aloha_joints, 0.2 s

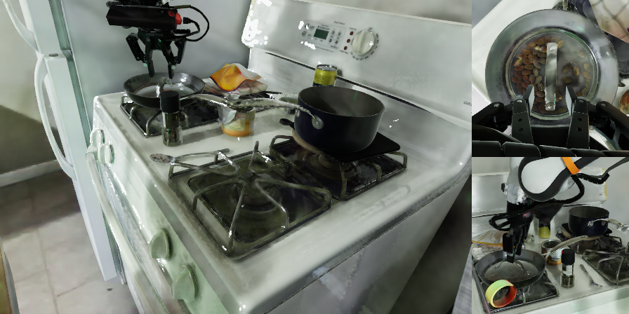R joints -12 14 46 -114 -11 134 -9, 541 336 114, 14 14 -98, 74 -68 0, 47. Camera 227 -363 342, 54 66 -53, 79 -61 5
[-0.215, 0.241, 0.799, -1.986, -0.199, 2.346, -0.158, 0.53]

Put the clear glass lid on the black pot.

[-0.173, 0.311, 0.763, -1.970, -0.268, 2.391, -0.086, 0.52]
